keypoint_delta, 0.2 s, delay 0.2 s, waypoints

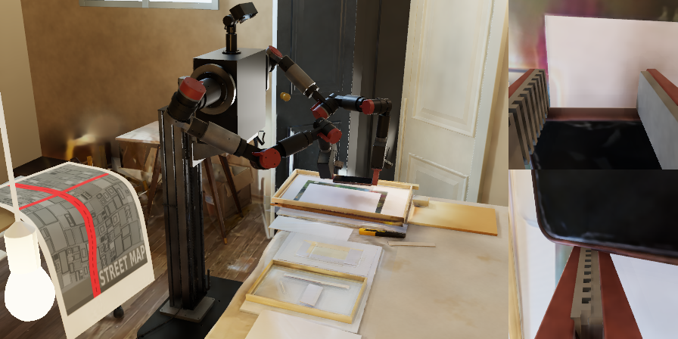R 302 767 2030, 24 84 48, -24 53 -81, 0. L 465 766 1983, -5 100 1, -28 0 -96, 39. Base. Head 0 58. Camera 853, 0 34 94, 100 0 0

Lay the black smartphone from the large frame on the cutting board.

R500500500500501500500501500 L499500500499499495502499503 B500480500
